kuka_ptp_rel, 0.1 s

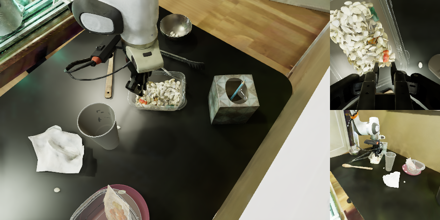R joints 8 33 6 -119 -23 150 15, 562 134 90, 3 -12 -99, 29 -95 12, 24. Camera 877 -109 723, -30 34 -89, 75 66 0

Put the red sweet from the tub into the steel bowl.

PTP_REL {A1 0.11, A2 1.04, A3 -0.34, A4 0.36, A5 -0.11, A6 0.78, A7 0.09}
GRIP(23.1)
